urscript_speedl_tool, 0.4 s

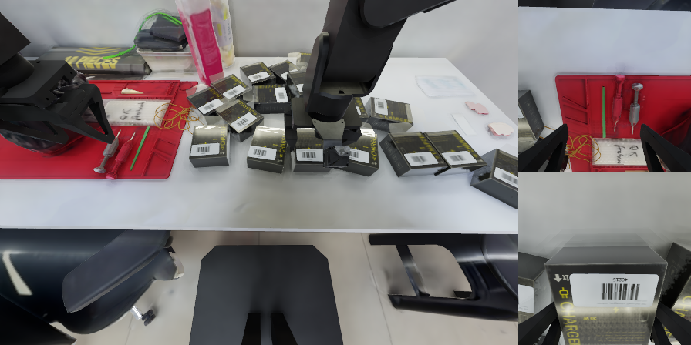R 106 270 213, 2 100 0, -100 2 4, 74. L -268 189 170, -1 100 1, -100 -1 -1, 69. Base. Camera 299, 0 87 49, 100 0 0

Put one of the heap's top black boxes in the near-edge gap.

speedl(in_tool([0.004, 0.000, 0.008, -0.01, 0.02, 0.00]), a=5) # right
rq_move(80) # right
speedl(in_tool([0.000, 0.000, 0.000, 0.00, 0.00, 0.00]), a=5) # left
rq_move(76) # left
set_base([0.000, 0.000, 0.000])
